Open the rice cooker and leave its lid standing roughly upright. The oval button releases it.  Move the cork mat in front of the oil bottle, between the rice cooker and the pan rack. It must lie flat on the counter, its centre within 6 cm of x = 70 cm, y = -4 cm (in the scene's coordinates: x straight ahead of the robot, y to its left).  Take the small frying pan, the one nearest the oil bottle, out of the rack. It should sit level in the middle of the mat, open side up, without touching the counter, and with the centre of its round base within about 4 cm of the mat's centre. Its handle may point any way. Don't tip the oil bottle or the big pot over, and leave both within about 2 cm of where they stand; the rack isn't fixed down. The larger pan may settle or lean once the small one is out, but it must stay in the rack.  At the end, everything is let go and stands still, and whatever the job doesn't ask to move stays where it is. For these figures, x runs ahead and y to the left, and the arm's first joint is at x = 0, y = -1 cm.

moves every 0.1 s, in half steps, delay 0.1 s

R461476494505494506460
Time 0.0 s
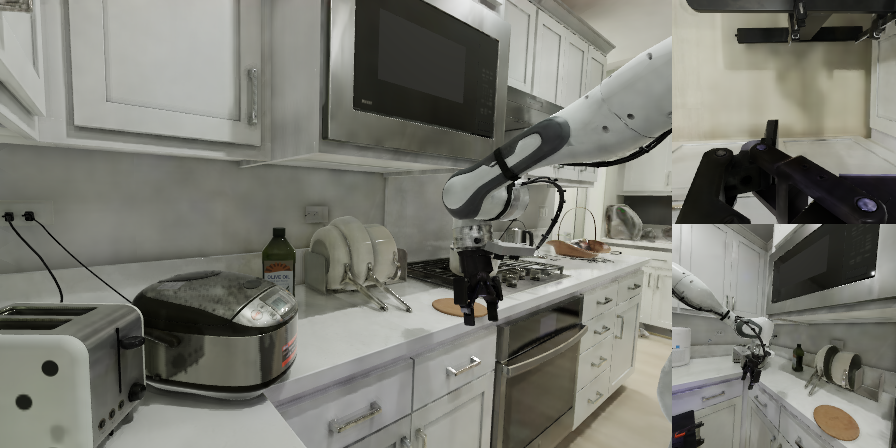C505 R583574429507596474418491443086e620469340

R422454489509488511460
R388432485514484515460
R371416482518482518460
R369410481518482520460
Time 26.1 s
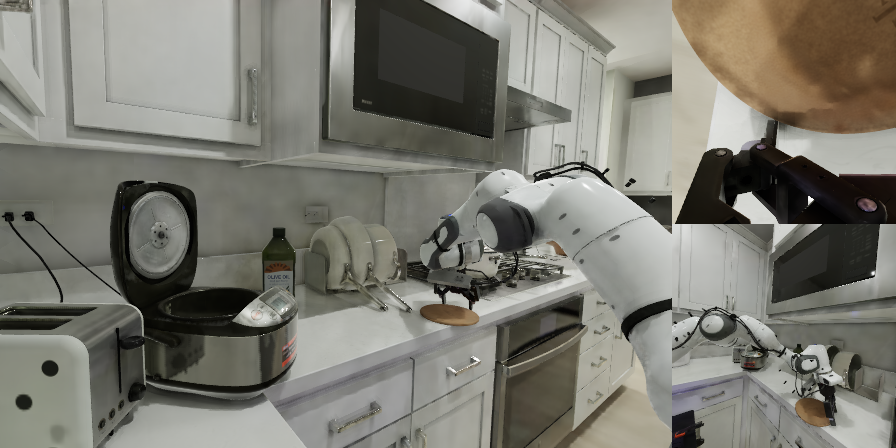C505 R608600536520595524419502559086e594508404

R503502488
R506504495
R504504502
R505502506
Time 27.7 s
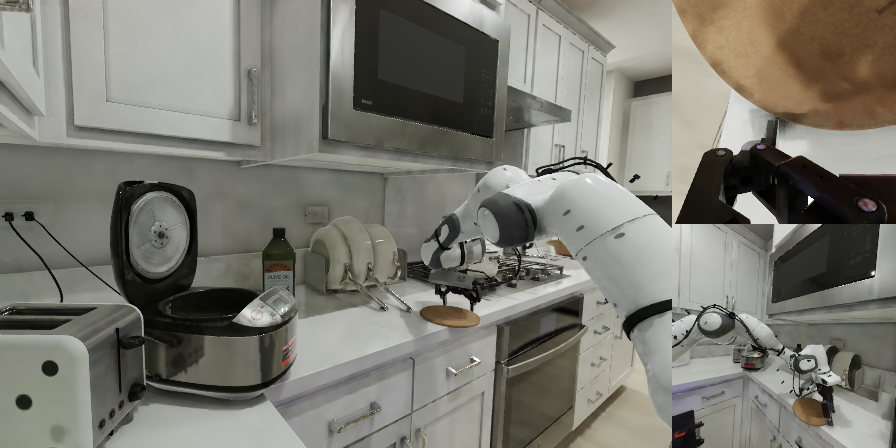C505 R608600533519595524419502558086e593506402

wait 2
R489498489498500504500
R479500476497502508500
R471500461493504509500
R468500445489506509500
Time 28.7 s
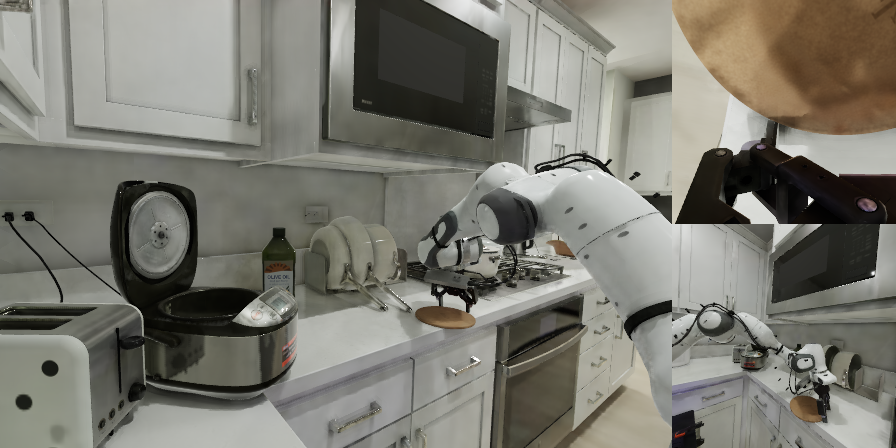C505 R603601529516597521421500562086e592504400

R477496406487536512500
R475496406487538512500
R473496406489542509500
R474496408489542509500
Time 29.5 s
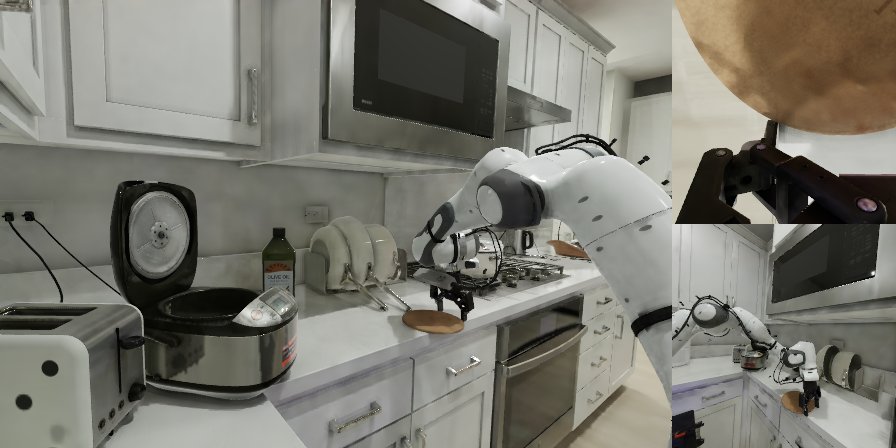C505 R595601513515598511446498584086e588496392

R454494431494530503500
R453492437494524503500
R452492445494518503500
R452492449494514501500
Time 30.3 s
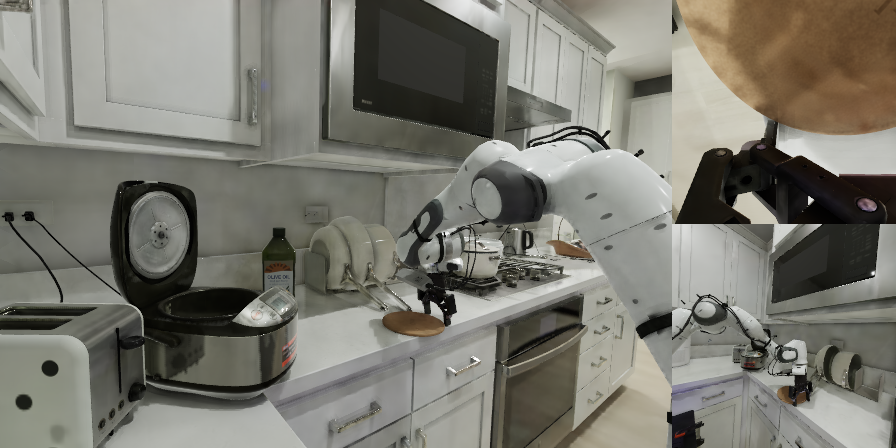C505 R580601505515598509459498591086e583494387

R445496458494506501500
R449496459494506501500
R447494462494506501500
R447494462494506501500
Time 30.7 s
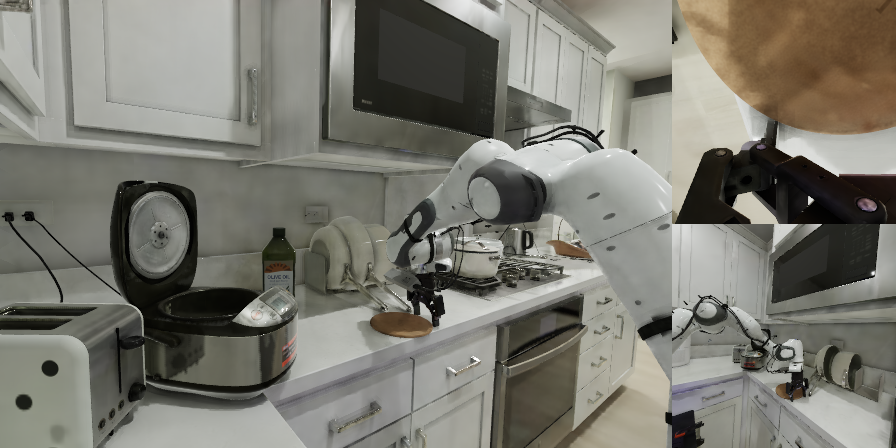C505 R570601502514599509459497591086e580494385

R445494462494506499500
R446494464494506499500
R446494466494506499500
R448494470496506498500
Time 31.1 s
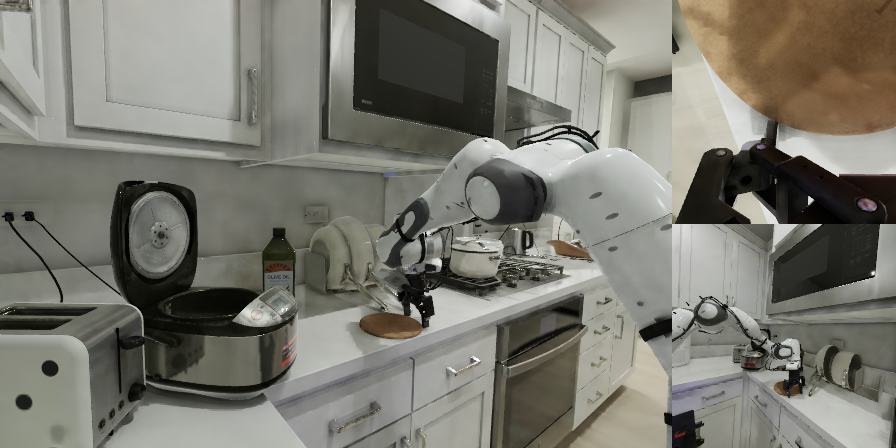C505 R562601499514599509459498591086e578494384

R448496472496506496500
R449496474496504496500
R451496475496504496500
R455498479496504496500
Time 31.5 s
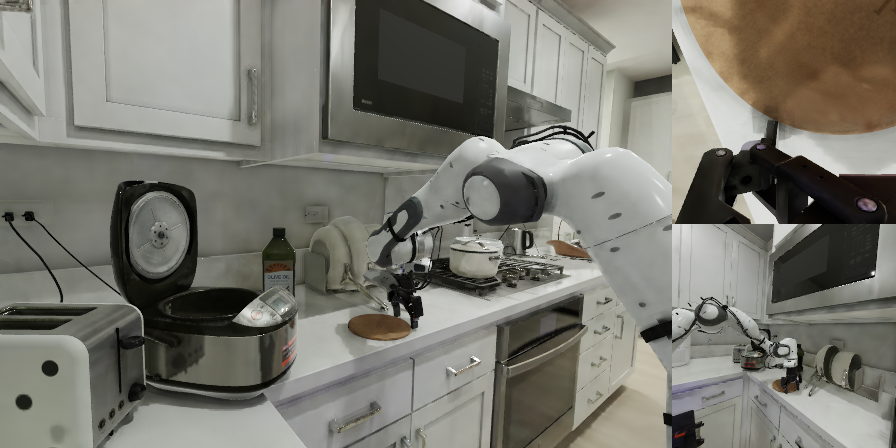C505 R554600497513599508459497591086e576494382

R470498481495506494500
R476500483495506494500
R480500484495506494500
R482500486495506494500
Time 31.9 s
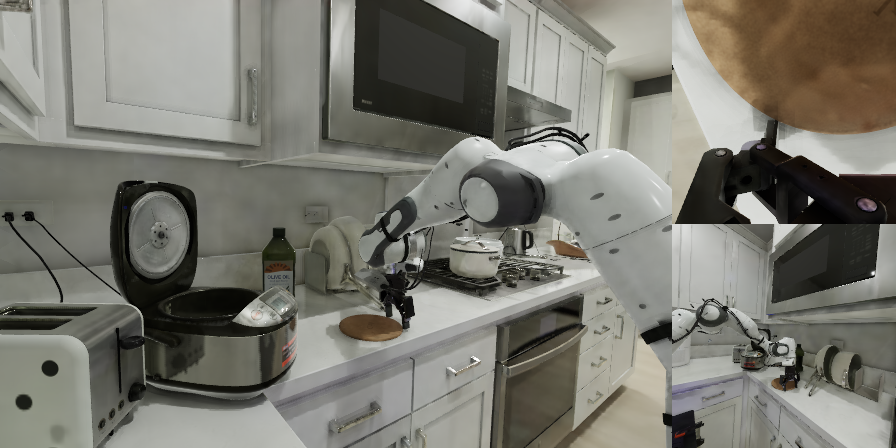C505 R548600495513599508459498591086e574495382

R484500486497506494500
R486498485498506496500
R486498485498504496500
R486498485496504496500
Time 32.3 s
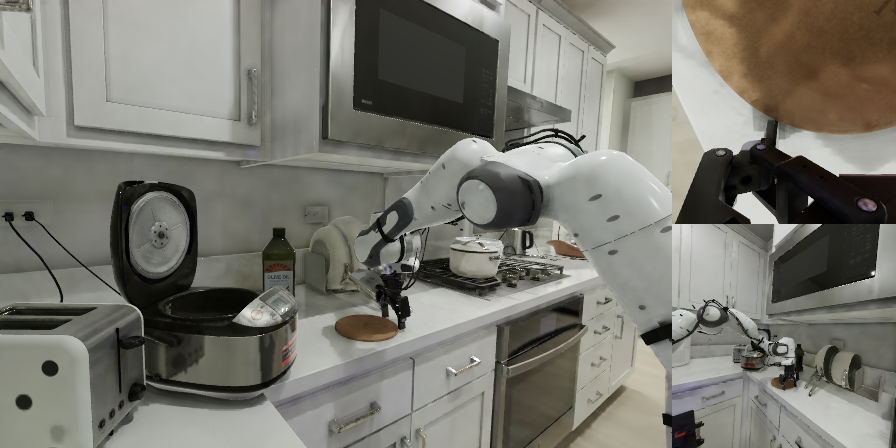C505 R545600495513599508459498591086e573496381

R486498485496504496500
R490500487495506494500
R497500488495506494500
R501500490497506494500
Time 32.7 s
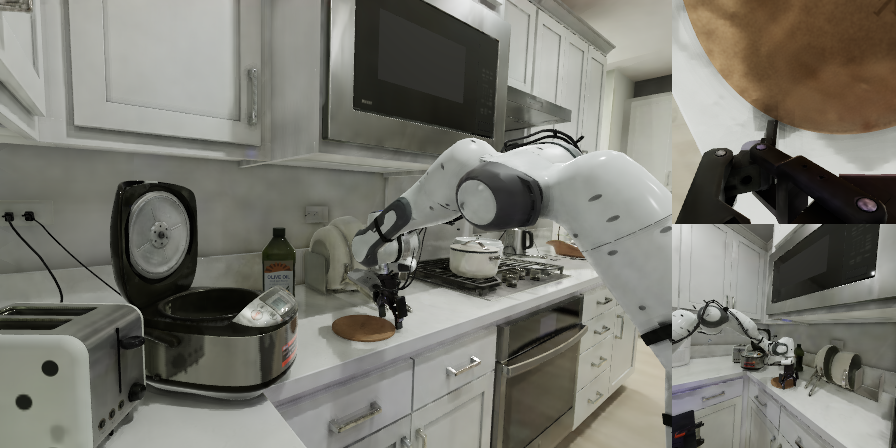C505 R542600494513599508459498591086e573496381

R503500490498506496500
R503500490498506496500
R503498490498504496500
R503498490498504496500
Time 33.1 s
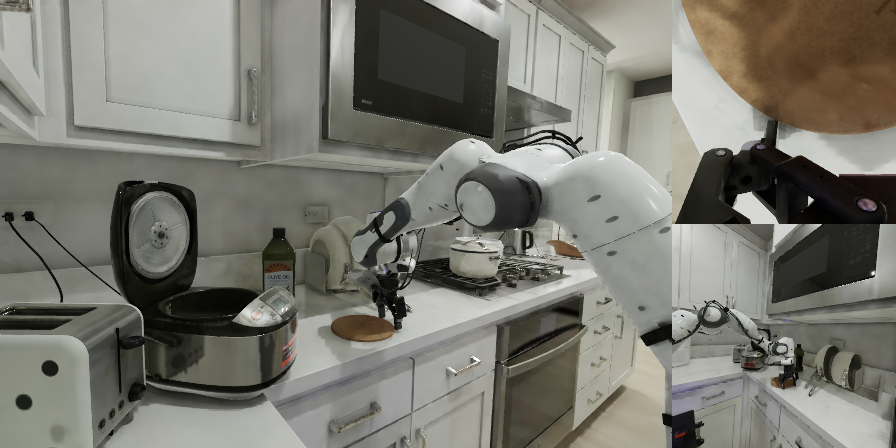C505 R542600494513599508460498592086e573496381

R503498492
R504498496
R504498498
R504496500
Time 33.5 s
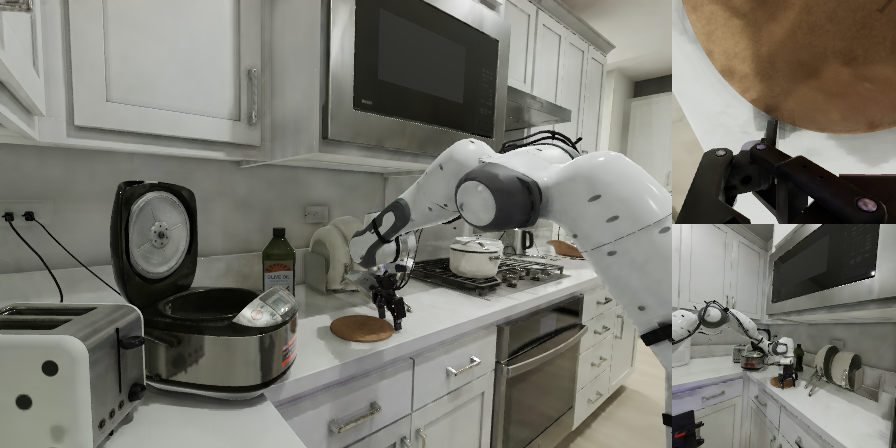C505 R542601493515599507462499592086e573496381

R502496500
R502496498
R500496498
R500496496
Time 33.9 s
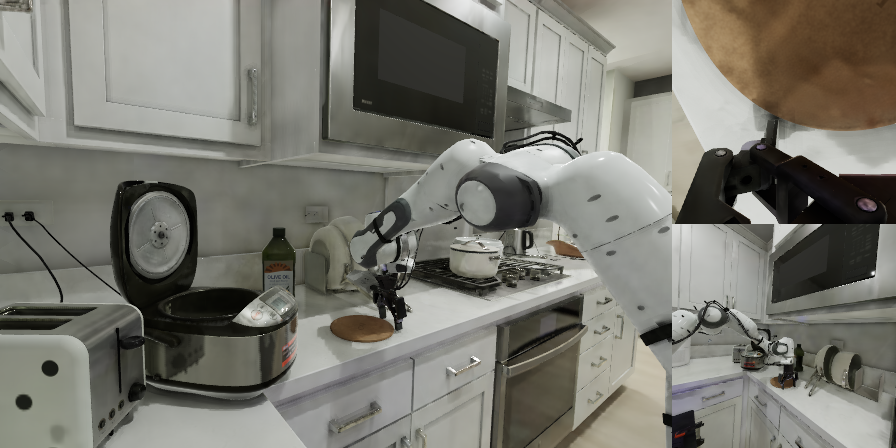C505 R543600493515599507462500592086e573496382

hold
hold
hold
hold
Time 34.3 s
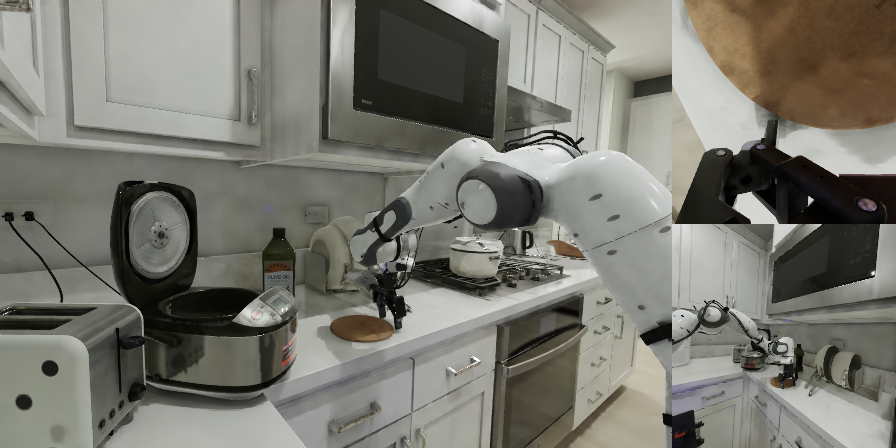C505 R543600493515599507462499592086e573496382

hold
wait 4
R511466505
R519430512
R522422516502486500500
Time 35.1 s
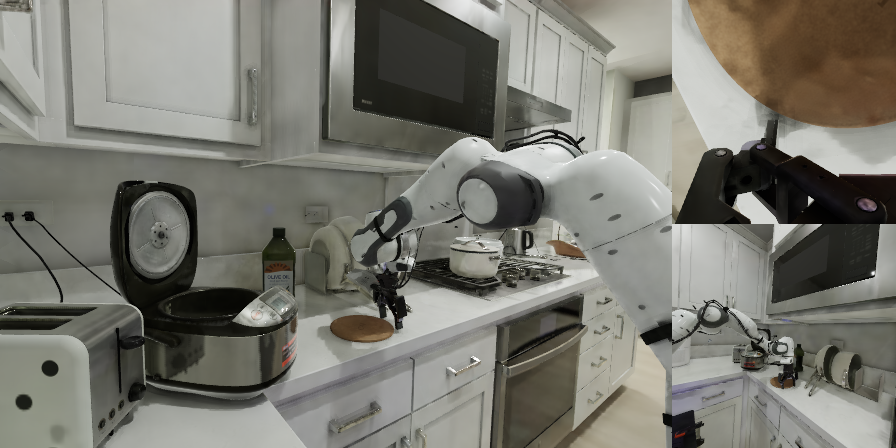C505 R543599493515599507462500592086e574495381

R520424520506472499500
R512442521508458497500
R508460517510452497500
R504474518512446497500
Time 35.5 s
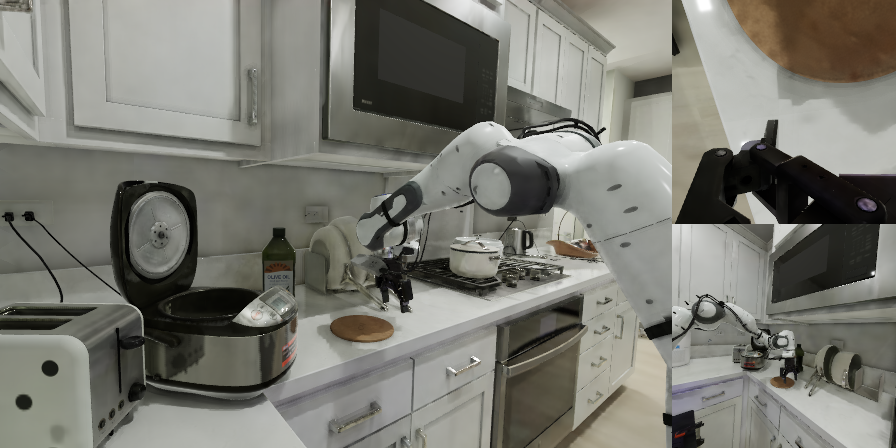C505 R546587495514598511451498587086e578491379

R500478518512444499500
R500478518512444499500
R500474518514442498500
R500472518514442498500
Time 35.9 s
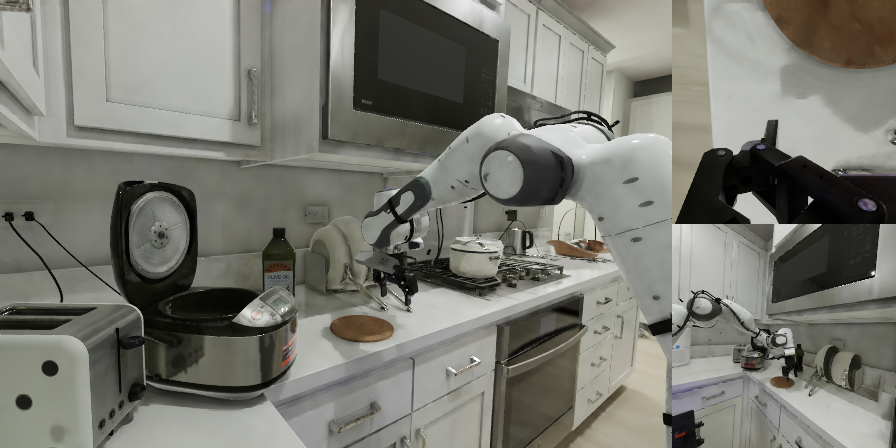C505 R546583498512597519430495571086e581488377

R502472518514442498500
R502472518512444499500
R504472518512444499500
R504472520514442498500
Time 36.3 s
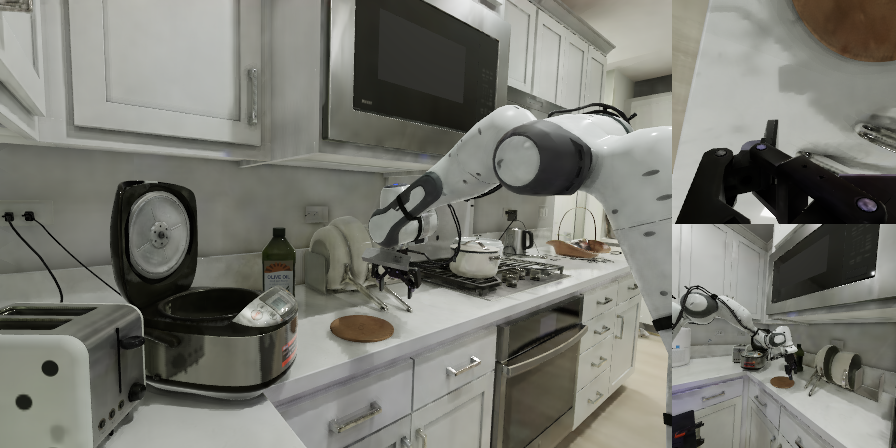C505 R546579500507596528413492549086e585484375

R504472520514442498500
R504474520514442498500
R504472520514444498500
R504474520514444500500
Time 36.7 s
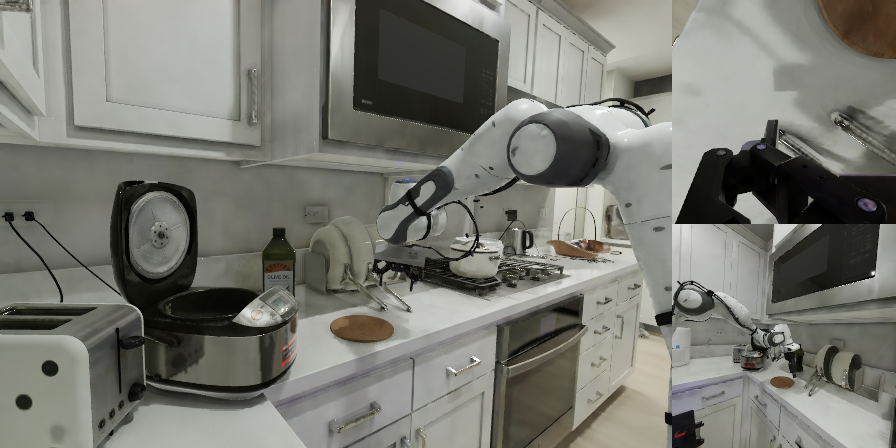C505 R547574503500594534403491523086e589482373

R502474520514444500500
R502474520512444501500
R502474520512446501500
R500474522512446501500
